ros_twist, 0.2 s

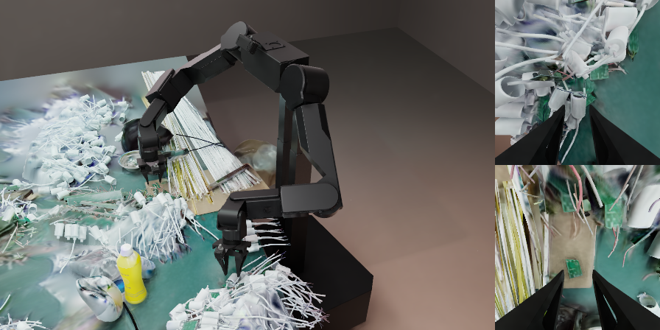R 524 -172 39, 4 14 -99, 99 -16 2, 43. L 497 426 74, 19 37 -91, 68 -72 -15, 37. Base. Camera 991 1415 1217, -40 -72 -56, -88 48 0

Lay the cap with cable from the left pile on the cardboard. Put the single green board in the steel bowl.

right_twist: {linear: {x: 0.003, y: 0.008, z: -0.038}, angular: {x: 0.00, y: 0.02, z: 0.00}}
right_gripper: {position: 0.042}
left_twist: {linear: {x: 0.008, y: 0.017, z: -0.047}, angular: {x: 0.01, y: 0.01, z: 0.01}}
left_gripper: {position: 0.038}
cmd_vel: {linear: {x: 0.000, y: 0.000}, angular: {z: 0.00}}
